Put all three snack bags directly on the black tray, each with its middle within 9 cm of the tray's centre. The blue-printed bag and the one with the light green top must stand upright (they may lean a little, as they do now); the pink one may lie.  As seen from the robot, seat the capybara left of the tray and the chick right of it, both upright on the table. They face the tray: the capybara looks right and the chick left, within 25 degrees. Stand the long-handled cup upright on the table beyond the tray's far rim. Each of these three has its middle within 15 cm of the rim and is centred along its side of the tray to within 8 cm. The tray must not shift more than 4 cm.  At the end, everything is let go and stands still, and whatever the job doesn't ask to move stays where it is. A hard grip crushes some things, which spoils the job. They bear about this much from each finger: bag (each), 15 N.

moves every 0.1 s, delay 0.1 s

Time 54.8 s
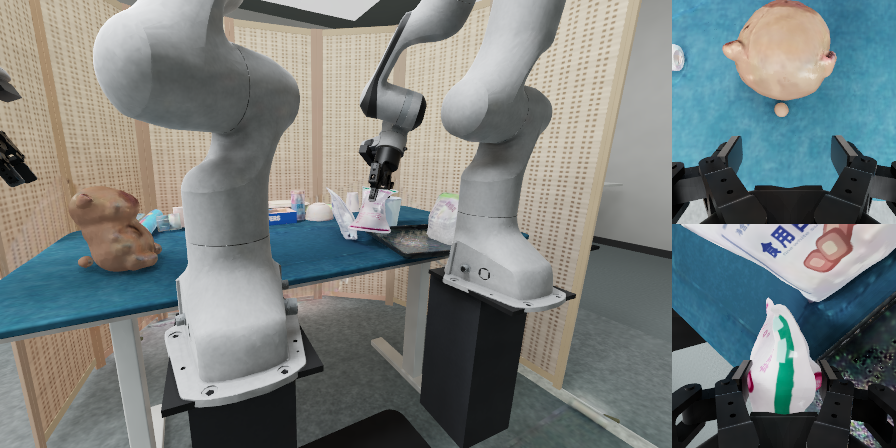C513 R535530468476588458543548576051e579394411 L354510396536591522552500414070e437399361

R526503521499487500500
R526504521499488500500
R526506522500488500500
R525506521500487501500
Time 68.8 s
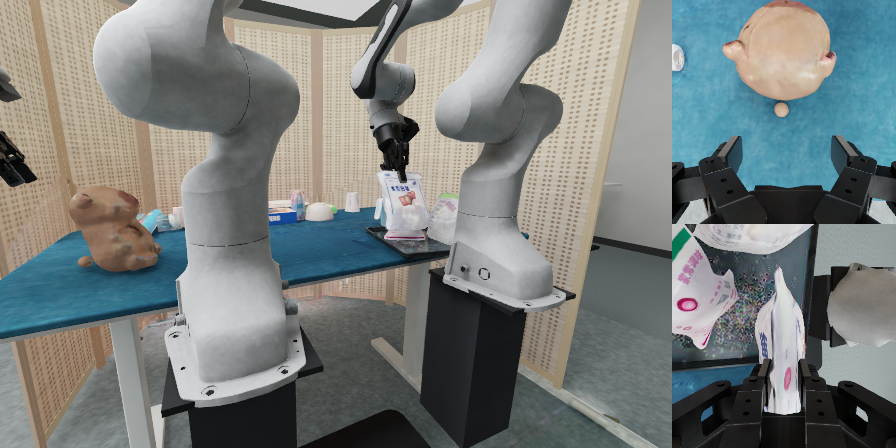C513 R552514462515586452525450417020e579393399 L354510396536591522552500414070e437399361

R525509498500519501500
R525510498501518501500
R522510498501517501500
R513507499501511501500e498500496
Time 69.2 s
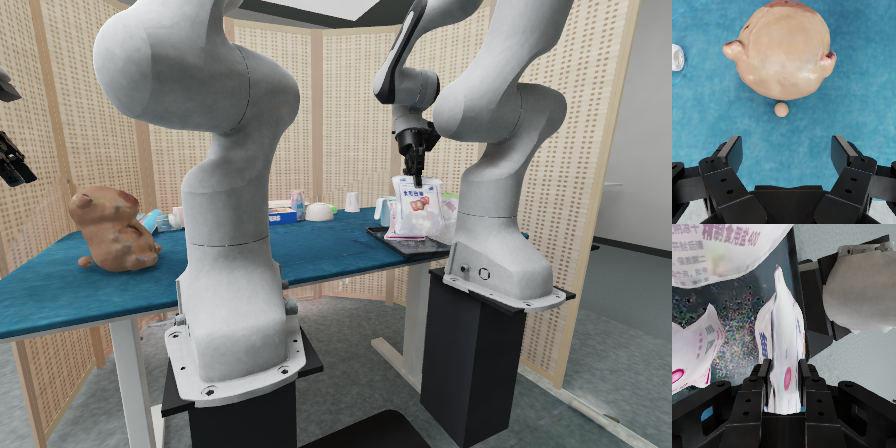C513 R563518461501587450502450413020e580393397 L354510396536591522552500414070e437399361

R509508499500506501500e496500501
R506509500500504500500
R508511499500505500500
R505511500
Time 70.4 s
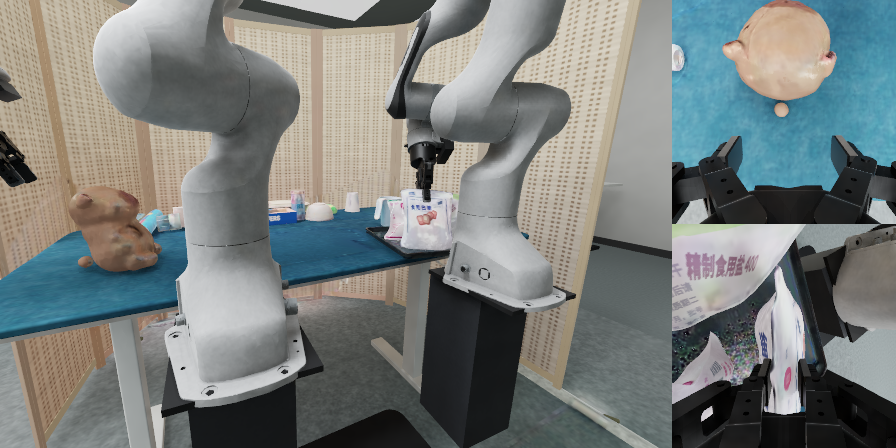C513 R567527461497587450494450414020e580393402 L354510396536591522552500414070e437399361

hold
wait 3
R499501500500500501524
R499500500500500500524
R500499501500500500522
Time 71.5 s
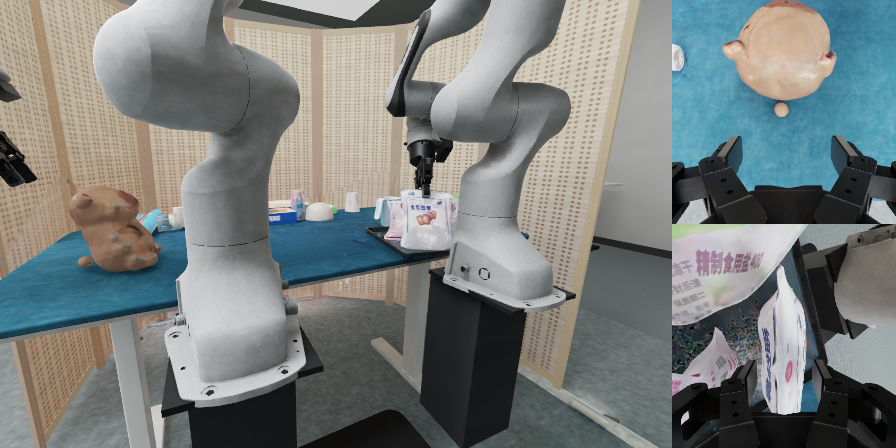C513 R566521465496587451495451413045e580393401 L354510396536591522552500414070e437399361

R503460520499500499525
R503479509499500499522
R502494502499500500513
R502503498
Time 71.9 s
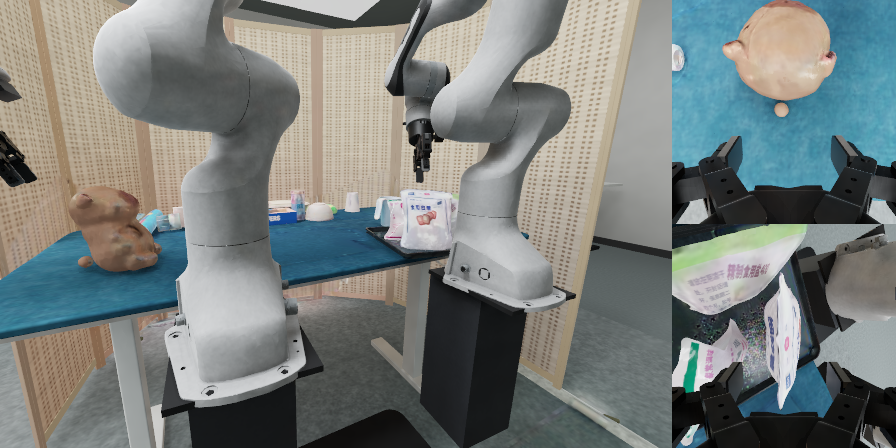C513 R567511470497587450495450414070e580393400 L354510396536591522552500414070e437399361

hold
R501499501
hold
hold
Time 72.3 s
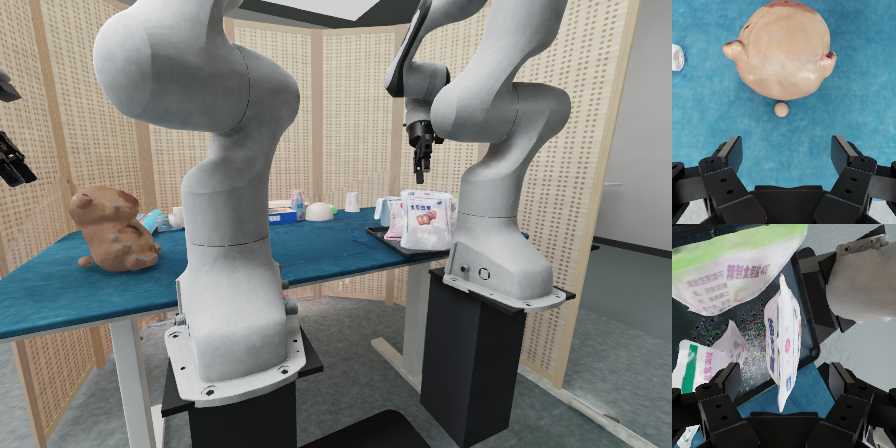C513 R567511470497587450495450414070e580393400 L354510396536591522552500414070e437399361

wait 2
R496499503501499500500e500500501
R484500512503497500500e499500506
R464501524506495501500e497500514
R441503533508493502500e494501524
R422503535510492504500e489502529
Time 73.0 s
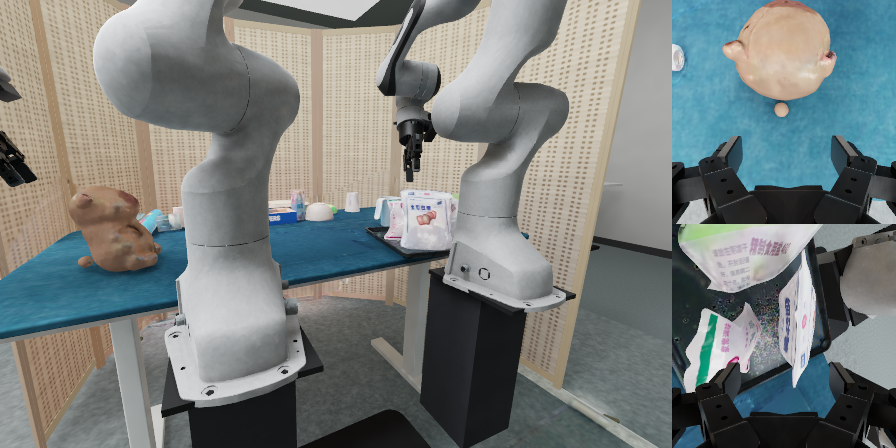C513 R554511479499590457503457410070e578394405 L354510396536591522552500414070e437399361

R403502532511491506500e483504530
R386502523512490507500e476506530
R371502510511489509500e469508529
R361501492510489511500e463511525
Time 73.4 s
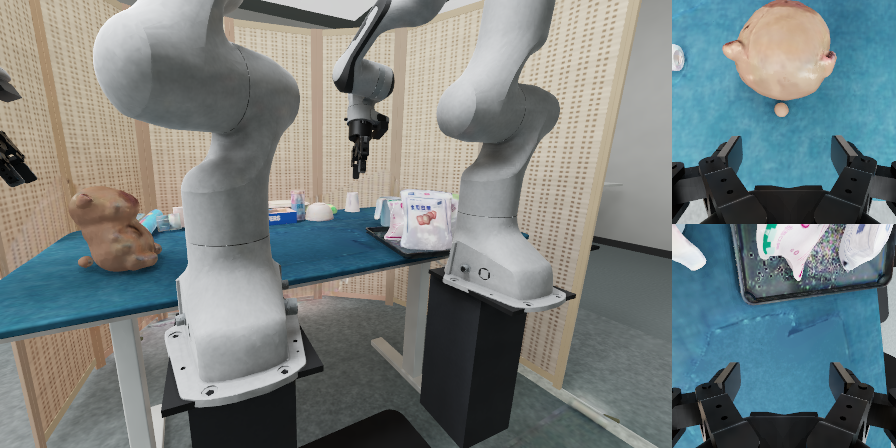C513 R507512488495596473522475406070e569396415 L354510396536591522552500414070e437399361

R358500473508490513500e458513518
R360500454507490513500e453515509
R363499435505490514500e450517501
R372499421503492513500e451519495
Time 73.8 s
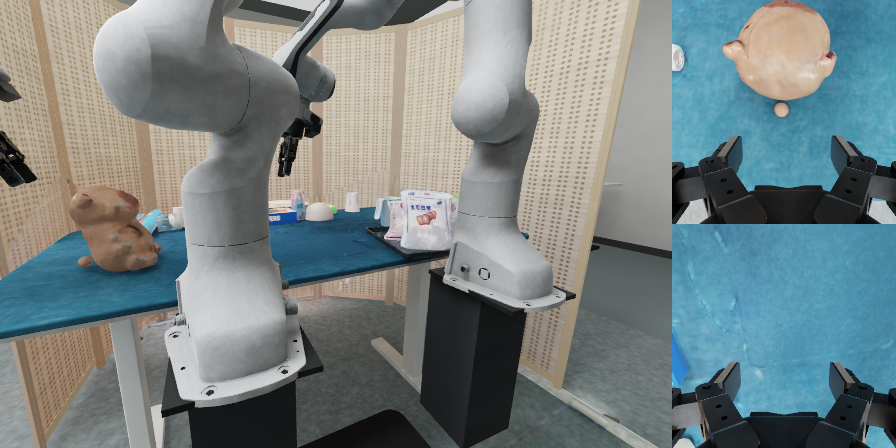C513 R447511469479596481541491409070e552401420 L354510396536591522552500414070e437399361

R401499421501494512500e460517490
R421498426500495511500e467515488
R438499429499495508500e473514486
R456500445499497506500e479511488
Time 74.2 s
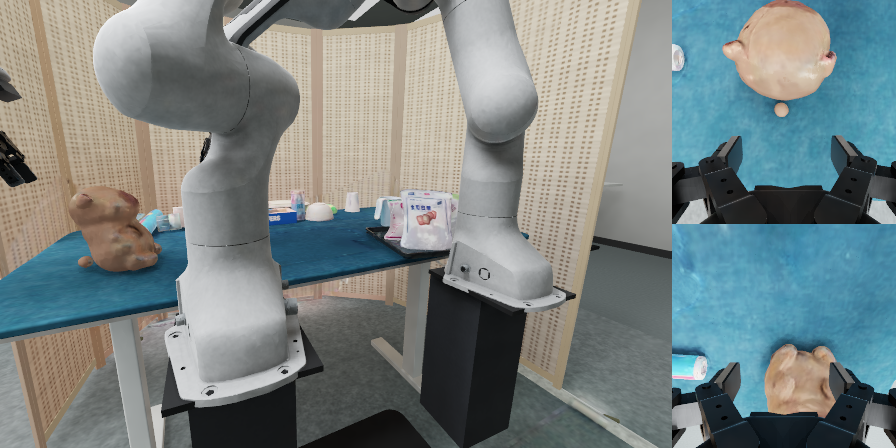C513 R412510434467592479551499414070e538407416 L354510396536591522552500414070e437399361

R476499471499499504500e488507493
R493500494e497502498
hold
hold
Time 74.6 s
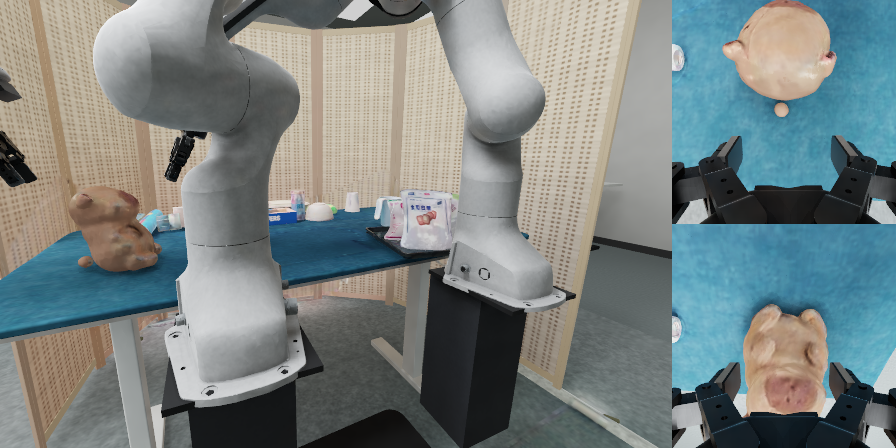C513 R406510428464591478552500414070e533409414 L354510396536591522552500414070e437399361

hold
hold
hold
hold
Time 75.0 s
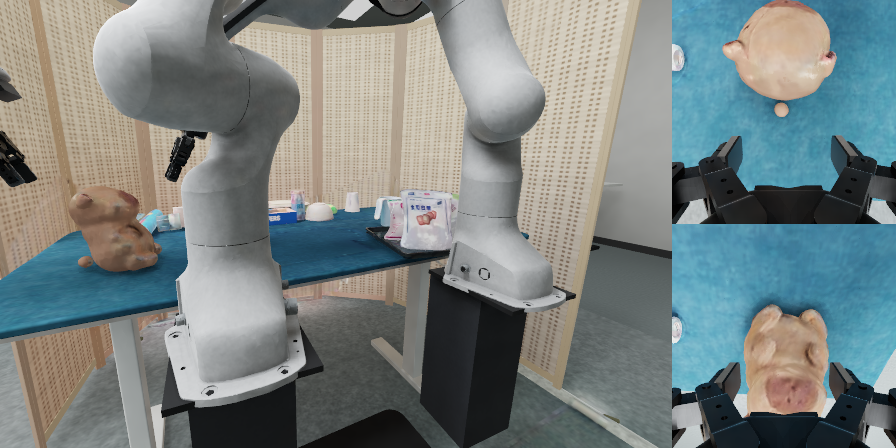C513 R406510427464591478552500414070e532411414 L354510396536591522552500414070e437399362

hold
R494513496 L504514504
R489527493 L508527508
R487532493 L509533509
R486529493 L509531509
R486525493 L511528508
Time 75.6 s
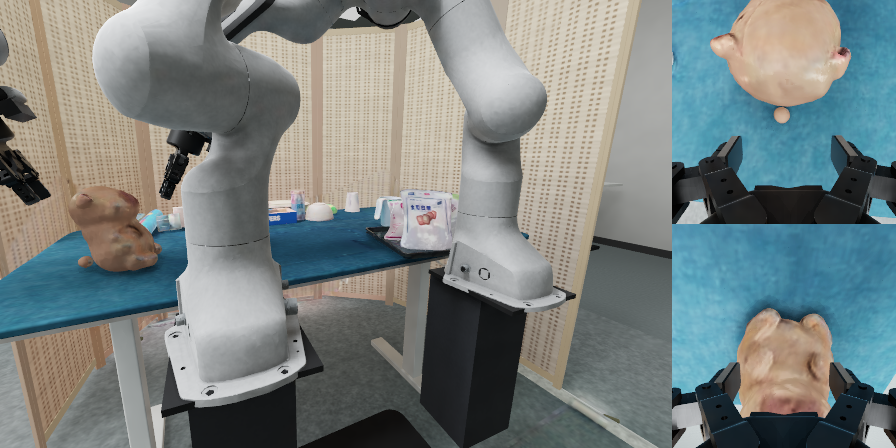C513 R401522425464591478552500414070e526416414 L358521399537591522552499414070e435400364

R486526492 L512529508
R487523493 L511525508
R488516494 L510518507
R487507493 L511511507
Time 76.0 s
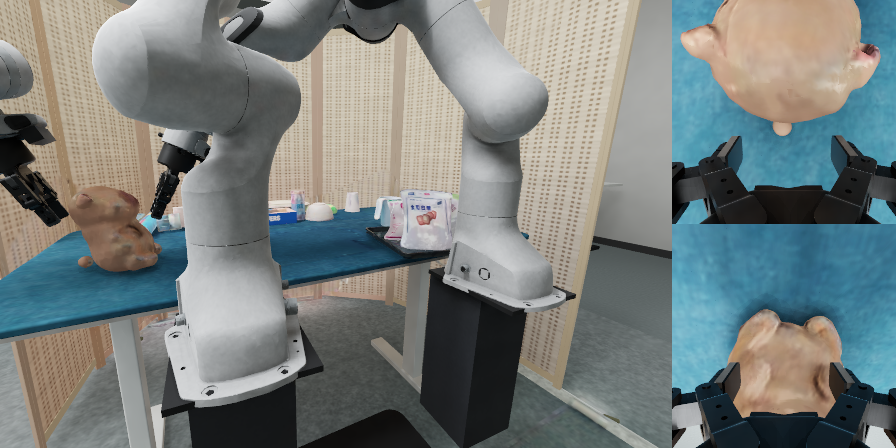C513 R396531422464591478552500415070e520422414 L363531402537591522552500414070e434401366

R487506492 L512508507
R485502492 L513502509
R484500492 L516500510
R489500495 L511499507
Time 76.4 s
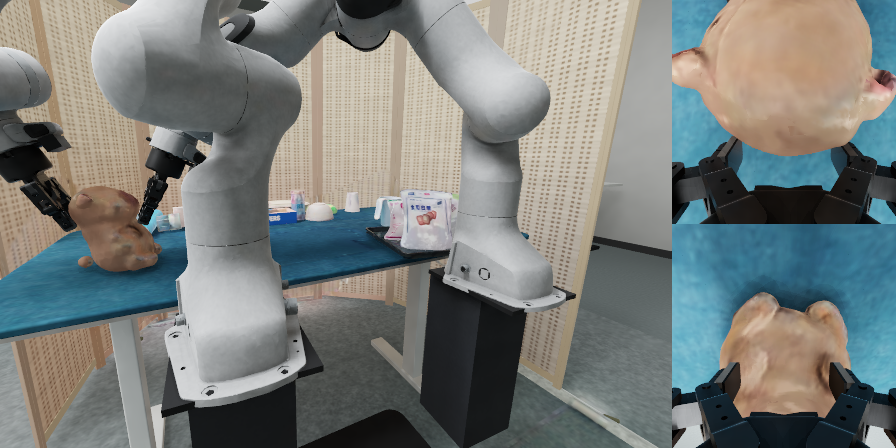C513 R390533418464590478552500414070e517426414 L368533405536591522552500414070e435401366

R494499497 L507501504
R496493496 L506495503
R497487496 L505489503
R504475500 L512477506
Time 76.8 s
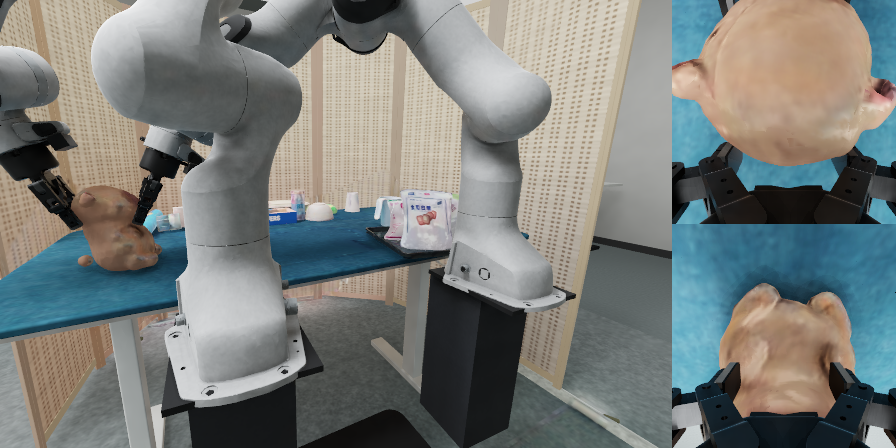C513 R389532418464591478552500415070e517425413 L369531406535591522552500415070e438399364

R512467504 L519470508
R510477502 L516480507
R503492498 L509495503
R496503496 L502506500
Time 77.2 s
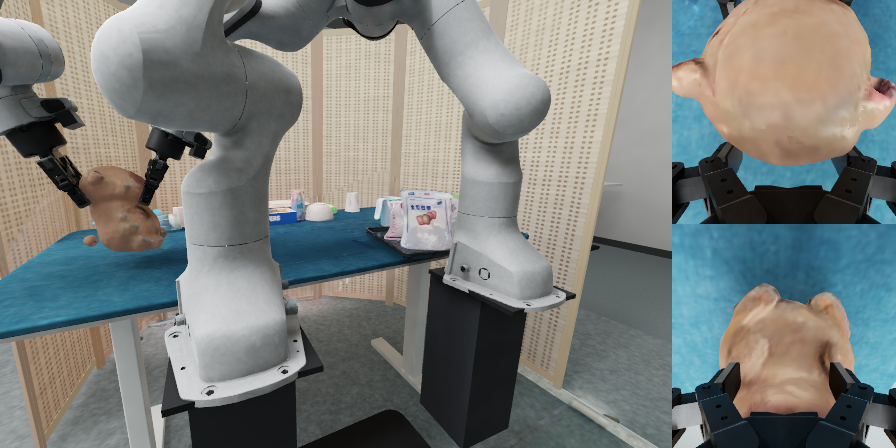C513 R393523420465591478552499415070e521420413 L373522407536591522552500415070e444397361

R496501497 L502503501
R497496498 L502499502
R498496498 L504500502
R498497498 L504500502
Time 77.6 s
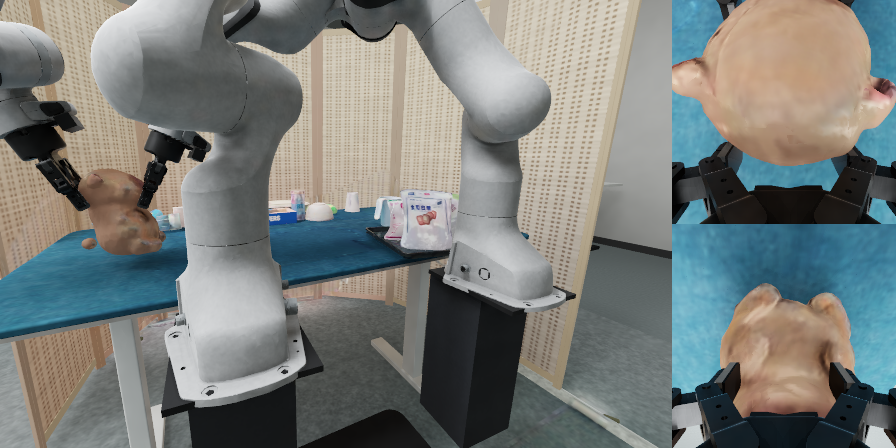C513 R393524419464591478552500415070e521420413 L373523407536591522552500415070e444397361

R498498498 L503500502
R498498498 L503500502
R498498498 L503500501
R498498498 L503500501
R498498499 L503500501
R498499499 L503500501
R498499499 L503500501
R498499498 L503500501
R498499498 L503500501
R513499503 L517501506
R527499507 L532501510
R532498509 L536500512
R530497507500501501500 L534499510
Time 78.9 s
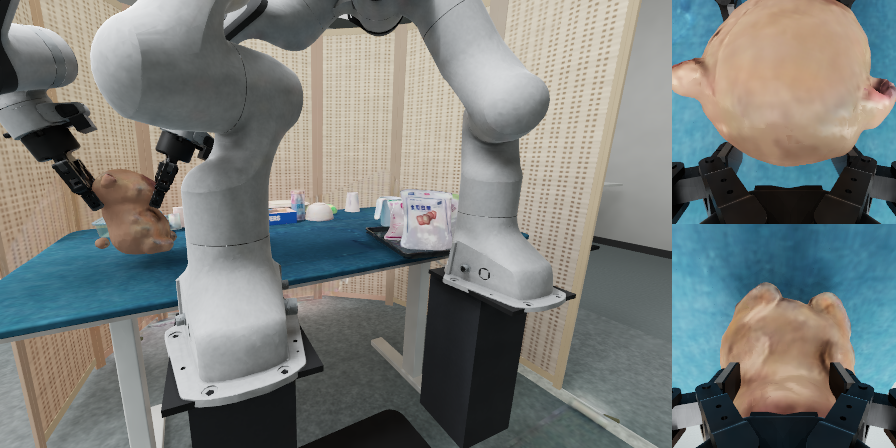C513 R402524422465591478552499415070e525416413 L382523411536591522552500414070e448396359

R528498506 L532501509500501500500
R529499507 L533502510
R529498508 L533501511
R529498507500501501500 L533500510
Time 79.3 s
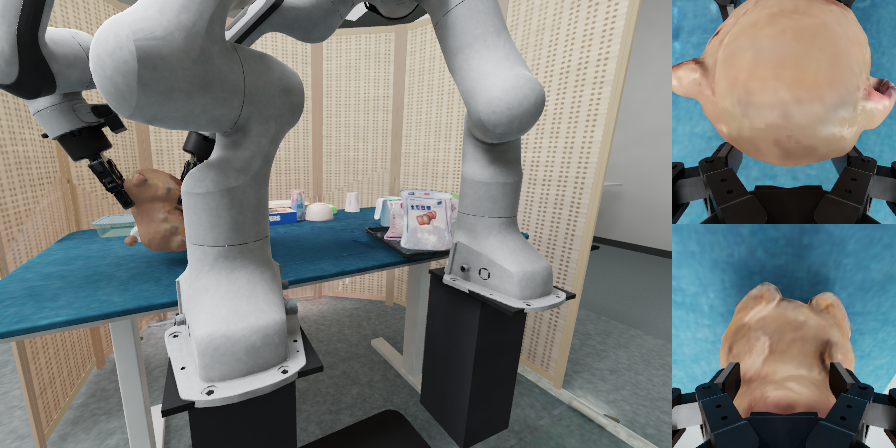C513 R414524426465591478551499414070e533409414 L394523414536591521551500414070e456394355

R528498506 L532500510
R529498507 L533500510500501500500
R529498507 L534501510
R528499507 L532501510
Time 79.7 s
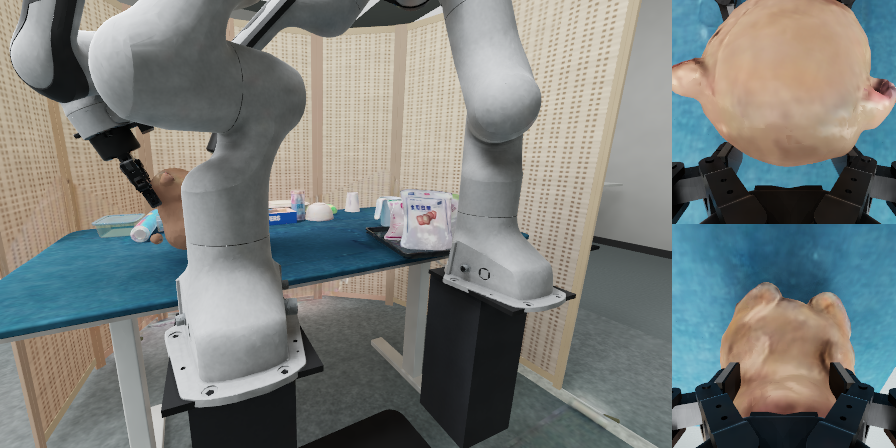C513 R427524429464591479550499414070e541404413 L407523418537591521550500413070e462393351

R528498507500501501500 L532501510
R529498507 L533500510
R529498507 L533500511
R529498507 L533500511500501500500
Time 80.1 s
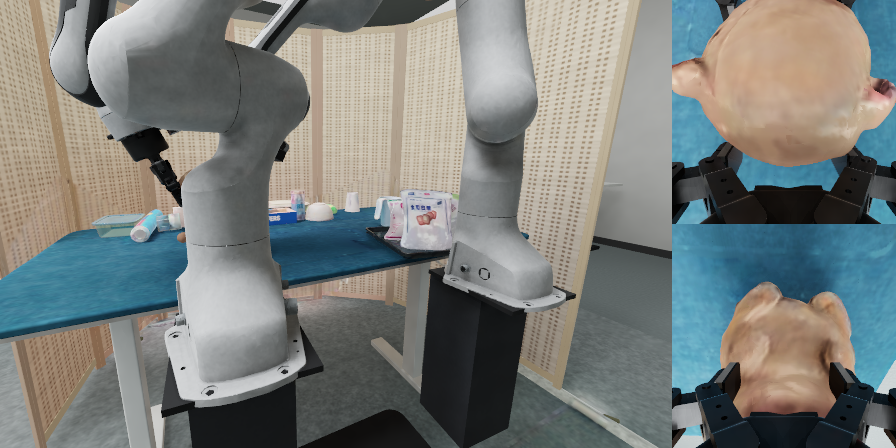C513 R440524433464591479550500413070e549400412 L420523422537591521550500413070e468393347

R529498507500501501500 L533500511
R528498506 L532500510
R528498507 L532500510
R529498507500501500500 L533500510
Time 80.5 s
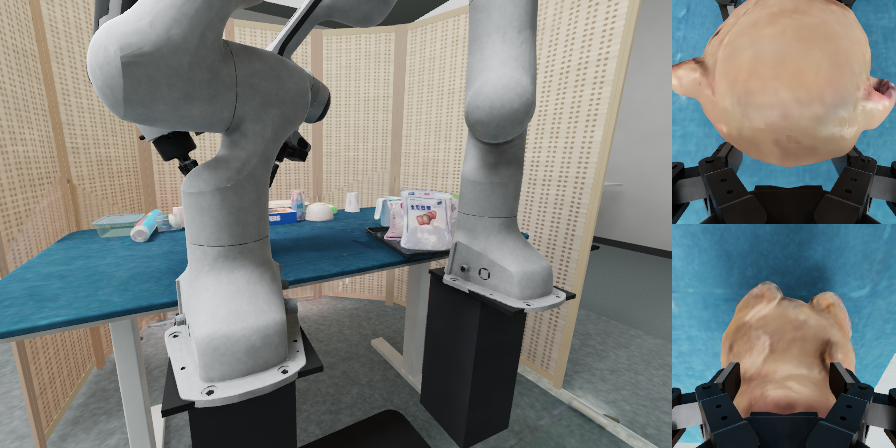C513 R452524437463591480549500413070e557397409 L432523425537591520549500413070e473394343

R529499507 L533500511
R529498507 L533500511500501500500
R529498507 L533500511
R528498507 L532500511
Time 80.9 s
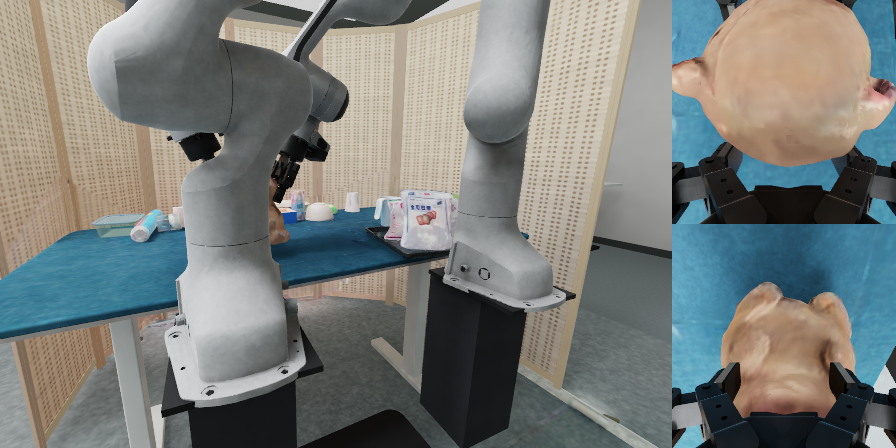C513 R466524441464591480548500412070e565395407 L446523430537591520548499412070e476395340

R529497507499501501500 L533499511
R529497506 L533499511
R528498506 L532500510501501500500
R528498507 L532500511
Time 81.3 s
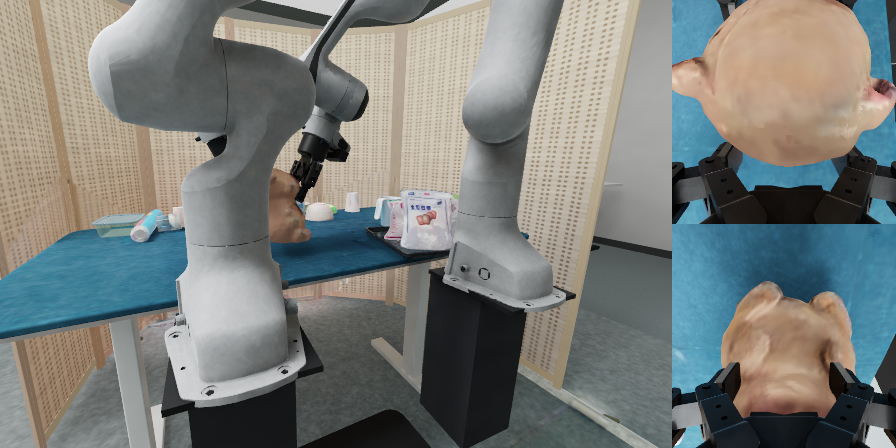C513 R479524445463591480547500412070e573394404 L459523434537591520547500412070e478395338

R529498507 L533500511e506501500
R529498507500501500500 L533499511e506501501
R529497507 L533499511
R529497507 L533499511500501500500
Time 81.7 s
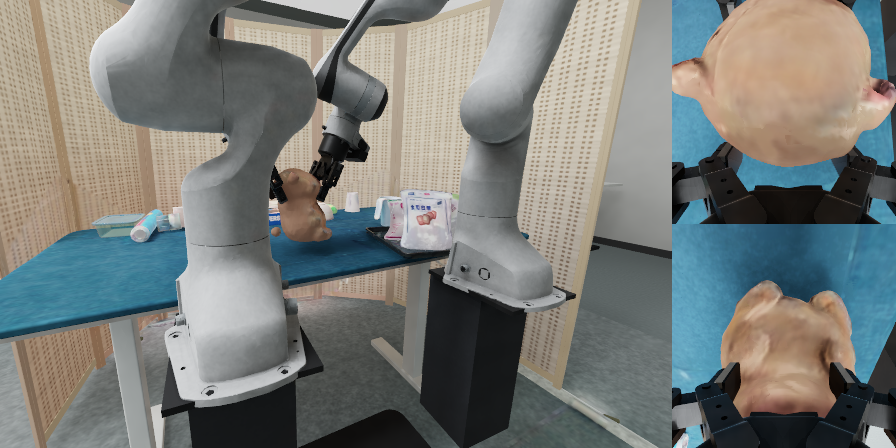C513 R491524448463591481546501411070e580393400 L471523437537591520547500412070e479396337

R529498507 L533499512
R529498508 L533500513
R529499508 L533500512
R529499506499501500500 L533500511
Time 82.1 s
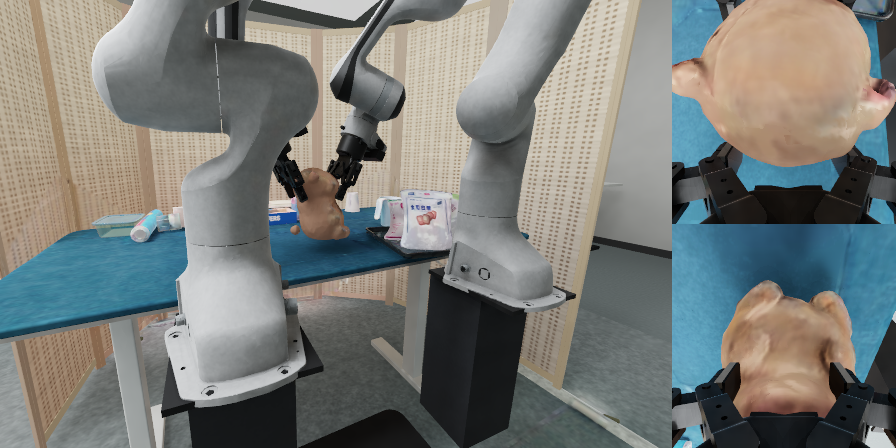C513 R504524452463591481546500411070e587394397 L484523441537591519546500411070e479395339

R526504505 L529505510
R520508504 L524510509
R517511504 L521512509500501500500
R513508504 L518507509
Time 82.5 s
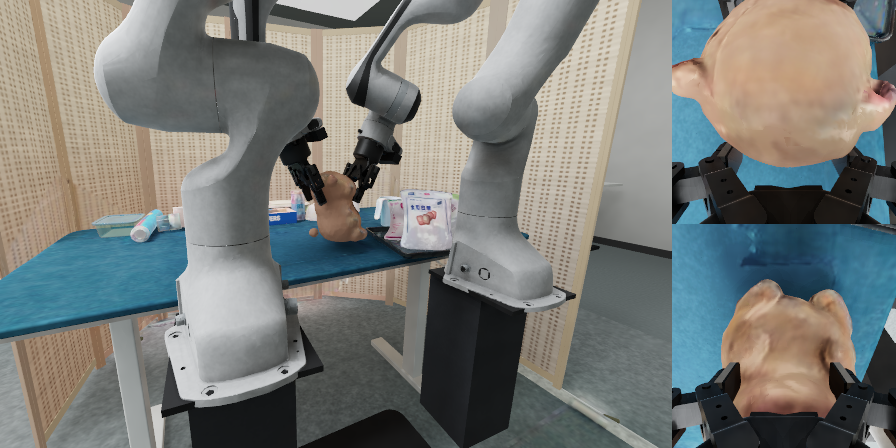C513 R514527455462591481545500411070e590394395 L493527444537591519546500411070e478394345

R510505502 L514504507
R505507500 L509506504
R501508499 L505507503
R498509499 L502508503
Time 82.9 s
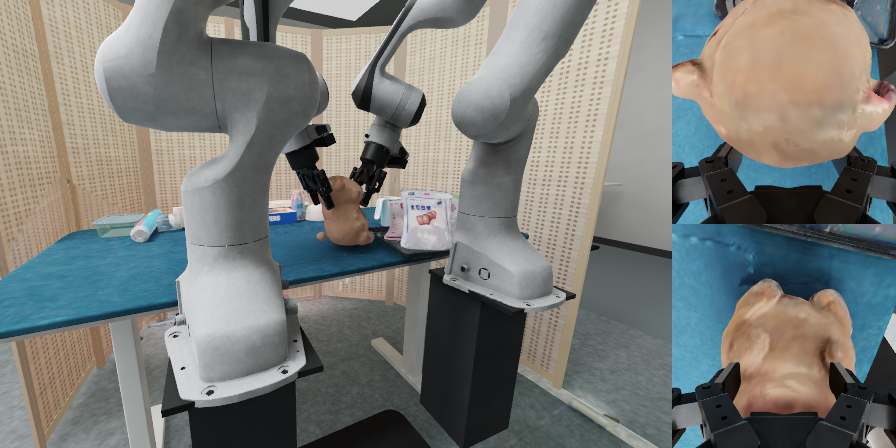C513 R517529455463591481545500411070e589394397 L496530445537591519545500411070e477394350

R498507499 L502506503
R499507499 L503506503
R498507499 L503506503
R498506499 L502505503
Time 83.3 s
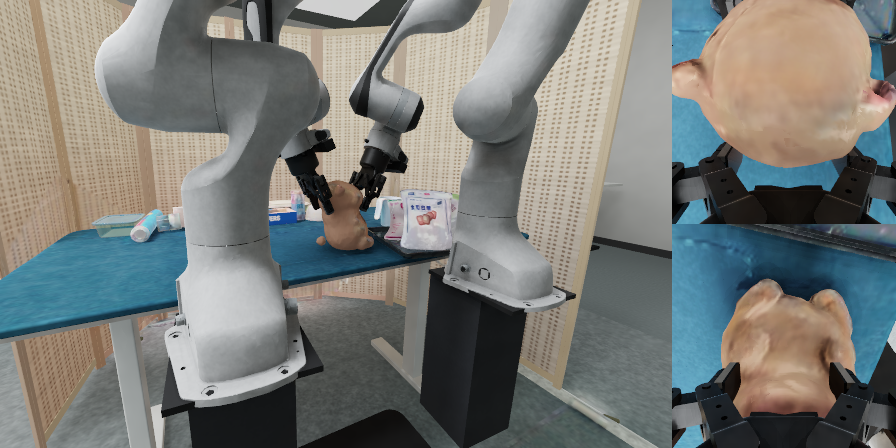C513 R517532455462591481545500411070e587393399 L496533445537591519545500411070e476394354

R498503499 L502502503
L503500503
L503499503
L503499503
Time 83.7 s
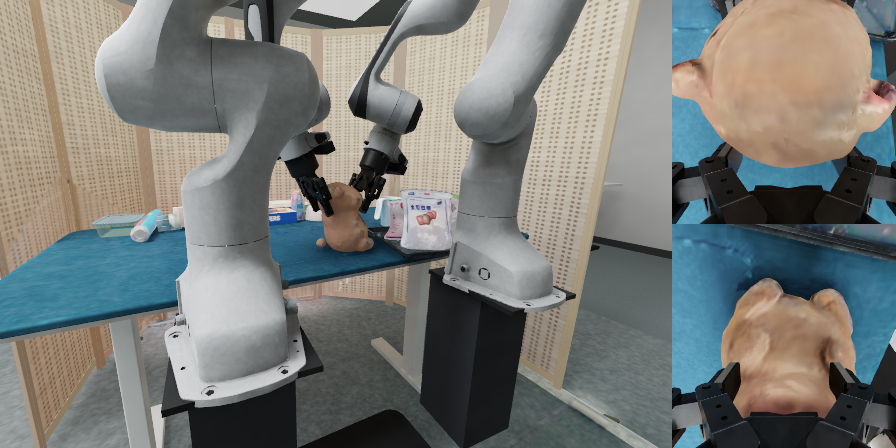C513 R516533456462591481545500411070e586393400 L496533445537591519545500411070e476394354

R499501498 L503500502
R499501498 L503500502
R499501498 L503500502
R499501498 L503500502
R499501498 L503500502
R499501498 L503500502
R499501498 L503500502
R499501498 L503500502
R499501498 L503500502
R499501498 L503500502
R509501503 L493500497
R518501508 L483500492
R522491509 L479490490
R517480504 L482479492
R511473501 L488472495
